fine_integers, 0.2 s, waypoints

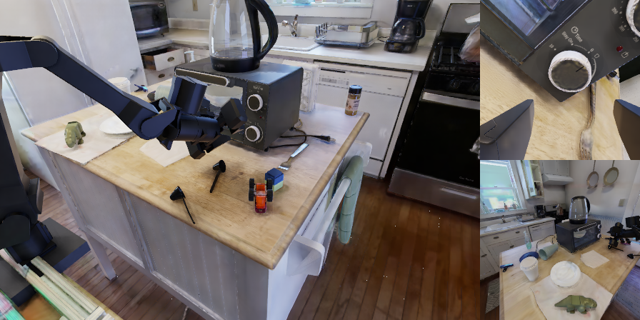R 437 -207 100, 88 -21 -42, 16 -71 69, 50. Camera -83 -542 419, 71 44 -55, 51 -86 -2
43704,-20657,10015,21495,6933,12299,5037

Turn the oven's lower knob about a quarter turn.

44680,-20837,9575,21484,6907,12274,5004
